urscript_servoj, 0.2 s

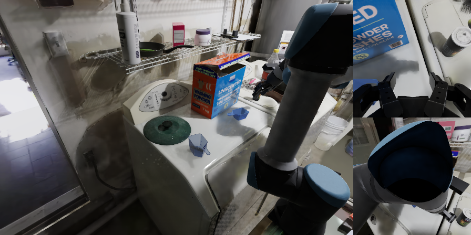R joints -245 -83 112 -134 -65 -47, 445 -395 109, 47 -2 -88, -23 -97 -10, 58. Camera 19 537 564, 65 -51 -57, -61 -79 1
servoj([-4.2796, -1.4426, 1.9630, -2.3337, -1.1355, -0.8221])
rq_move(81)

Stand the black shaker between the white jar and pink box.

servoj([-4.3140, -1.3294, 1.8428, -2.4043, -1.1067, -0.8679])
rq_move(50)
